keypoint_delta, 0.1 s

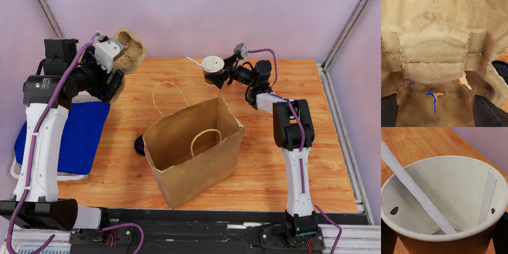R 86 813 745, -89 -10 45, 44 11 89, 79. L -233 611 517, 38 58 72, 75 26 -61, 63. Camera 959, 0 86 51, 100 0 0

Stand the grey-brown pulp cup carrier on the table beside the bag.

R500500500502500504498499496 L504520524488506510472498506
